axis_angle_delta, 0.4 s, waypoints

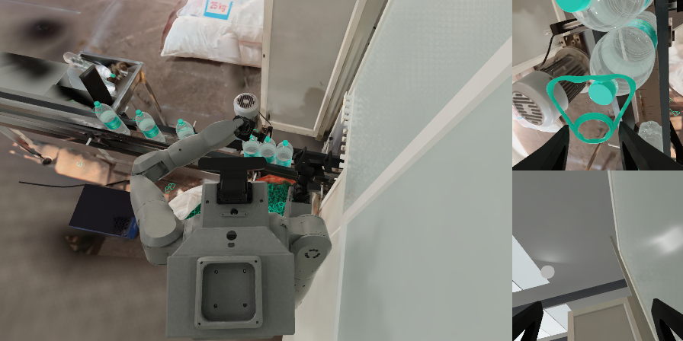R 291 -278 705, 30 -17 94, -6 -99 -16, 89. L 606 -31 395, 45 -13 -88, -76 47 -46, 40. Camera -189 -46 1488, 47 -2 -89, -2 -100 1

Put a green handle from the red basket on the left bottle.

right position: 0.1 0.1 -0.2; rotation: -0.53 0.82 0.22 0.3
left position: 0.3 -0.3 -0.5; rotation: 0.44 -0.86 0.25 0.5; gripper: 0.0
